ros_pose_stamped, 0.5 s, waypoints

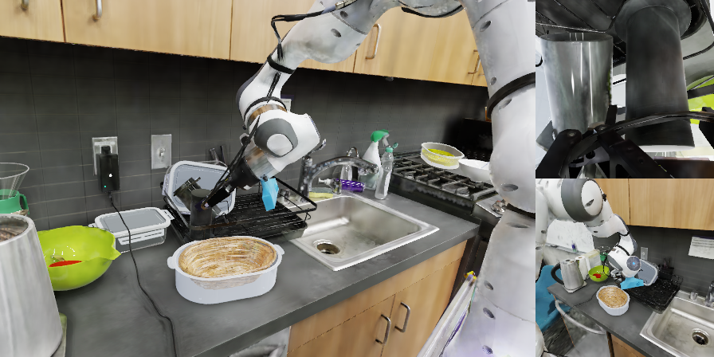R 669 -1 276, 62 42 -66, -56 83 0, 77. Camera 29 532 615, 60 -74 -30, -76 -65 8
pose: {position: {x: 0.6687, y: -0.0013, z: 0.2759}, orientation: {x: -0.268, y: 0.870, z: 0.122, w: 0.396}}
gripper: {position: 0.0765}

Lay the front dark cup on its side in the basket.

pose: {position: {x: 0.6715, y: -0.0027, z: 0.2682}, orientation: {x: -0.268, y: 0.876, z: 0.108, w: 0.387}}
gripper: {position: 0.0246}
